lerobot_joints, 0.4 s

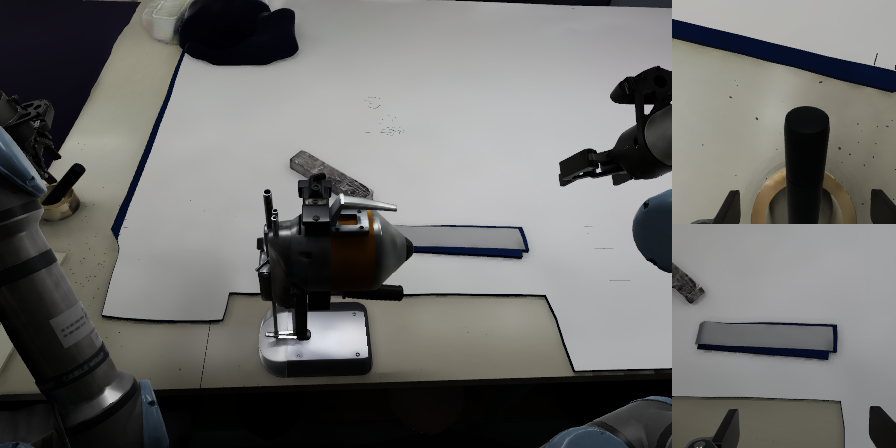R joints -72 -54 -112 -77 83 15, 379 -451 419, 47 2 -88, 2 -100 -1, 88. L joints -57 -130 -66 -78 77 110, 719 627 112, 5 -24 -97, -97 -22 0, 87. Camera -120 -1 896, 65 -6 -76, -4 -100 5
{"right_j1.pos": -71.8, "right_j2.pos": -54.5, "right_j3.pos": -111.8, "right_j4.pos": -77.0, "right_j5.pos": 82.6, "right_j6.pos": 15.1, "right_grip.pos": 100, "left_j1.pos": -57.5, "left_j2.pos": -130.4, "left_j3.pos": -66.1, "left_j4.pos": -78.3, "left_j5.pos": 76.7, "left_j6.pos": 109.9, "left_grip.pos": 100}

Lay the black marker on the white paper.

{"right_j1.pos": -71.8, "right_j2.pos": -54.5, "right_j3.pos": -111.8, "right_j4.pos": -77.0, "right_j5.pos": 82.6, "right_j6.pos": 15.1, "right_grip.pos": 100, "left_j1.pos": -58.2, "left_j2.pos": -131.7, "left_j3.pos": -70.2, "left_j4.pos": -72.8, "left_j5.pos": 76.3, "left_j6.pos": 108.9, "left_grip.pos": 54}
